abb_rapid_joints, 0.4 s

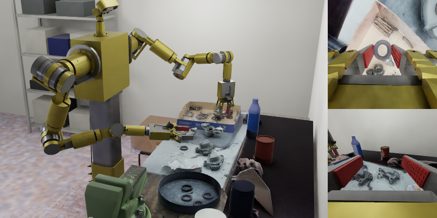R joints -116 98 -135 114 -53 -17 -148, 502 -88 157, 87 48 -11, 47 -88 -6, 81. L joints -142 -73 135 -71 -44 103 15, 563 413 83, -1 0 -100, -75 -66 0, 39. Camera 947 -1674 879, -32 88 -34, 94 34 0
T_ROB_R: MoveAbsJ [-116.1,97.6,-135.5,113.7,-52.7,-17.5,-147.9], vmax, fine, tool0;
T_ROB_R: g_MoveTo 81.2;
T_ROB_L: MoveAbsJ [-141.8,-73.2,135.1,-70.8,-44.3,102.6,15.2], vmax, fine, tool0;
T_ROB_L: g_MoveTo 39.1;

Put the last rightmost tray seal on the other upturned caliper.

T_ROB_R: g_MoveTo 82.7;
T_ROB_L: MoveAbsJ [-142.5,-73.1,134.9,-71.3,-44.7,103.4,15.0], vmax, fine, tool0;
T_ROB_L: g_MoveTo 39.4;
